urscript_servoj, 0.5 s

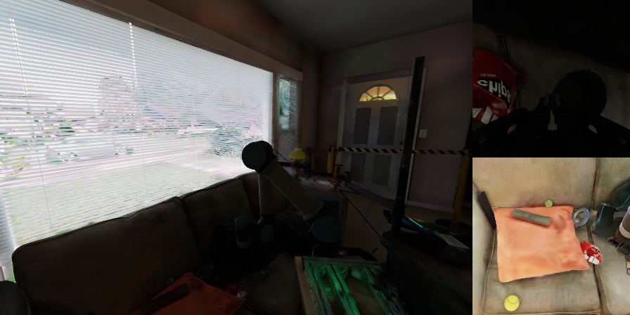R joints -162 -42 136 -182 -98 23, 330 215 130, 2 -14 -99, -8 -99 14, 5. Camera -258 950 905, 65 -74 -17, -75 -66 -1
servoj([-2.8204, -0.7356, 2.3742, -3.1768, -1.7126, 0.3984])
rq_move(241)

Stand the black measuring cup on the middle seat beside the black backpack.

servoj([-3.0453, -0.3948, 2.5113, -3.6919, -1.7684, 0.0217])
rq_move(255)
